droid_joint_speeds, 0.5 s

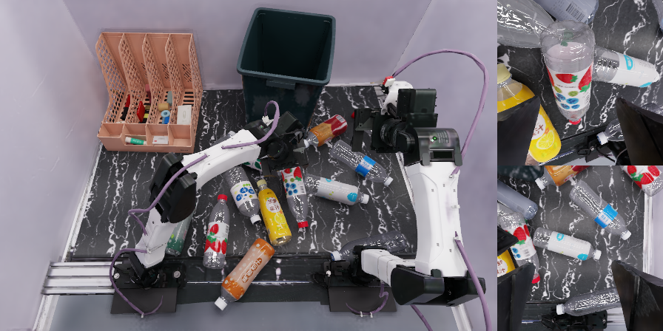R joints -1 66 86 -66 -3 0, 269 -299 317, 71 1 -70, 1 -100 -1, 88. L joints -53 123 110 -50 -2 -58, 295 -111 132, 33 -35 -88, 6 -92 39, 89. Camera -178 13 947, 51 0 -86, 0 -100 0

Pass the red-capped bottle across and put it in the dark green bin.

[0.00, 0.00, 0.00, -0.01, 0.01, 0.00, 0.00, 0.01, 0.19, -0.05, 0.24, -0.01, -0.01, 0.00]
